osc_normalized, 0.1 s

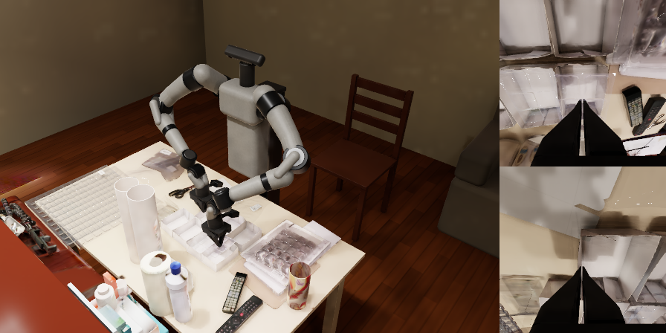R 263 -43 37, 0 0 -100, -6 100 0, 2. L 388 176 69, 0 16 -99, 0 99 16, 2. Base. Camera 1222 1062 1254, -62 -55 -56, -66 75 0

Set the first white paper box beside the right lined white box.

[0.000, 0.000, 0.000, 0.000, 0.000, 0.000, 0.99, 0.005, -0.029, 0.002, -0.045, -0.002, -0.005, 0.99, 0.000, 0.000, 0.000]
